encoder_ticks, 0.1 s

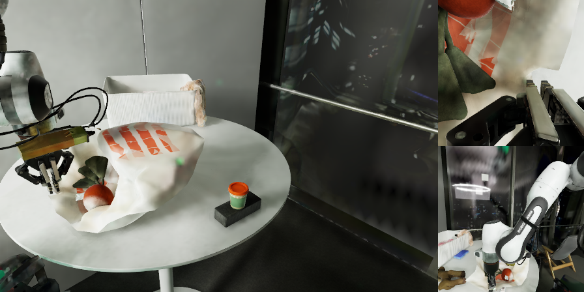R joints -13 9 49 -143 -13 150 -22, 381 283 49, 2 1 -100, -93 38 -1, 13. Camera -34 -367 516, 82 35 -46, 41 -91 3
1896,2145,2601,421,1895,3750,1799,13

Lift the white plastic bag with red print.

1869,2090,2627,433,1981,3695,1717,13
